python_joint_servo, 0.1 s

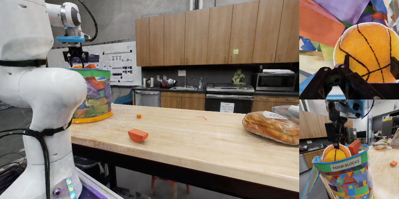R joints 19 -7 28 -109 4 107 5, 358 415 301, 4 6 -100, -66 75 2, 64. Camera -163 -464 283, 81 55 -20, 56 -83 -2
arm.servo_j([0.331, -0.129, 0.497, -1.897, 0.076, 1.872, 0.085])
arm.gripper.move(0.064)

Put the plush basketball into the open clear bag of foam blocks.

arm.servo_j([0.337, -0.133, 0.499, -1.906, 0.055, 1.890, 0.079])
arm.gripper.move(0.088)
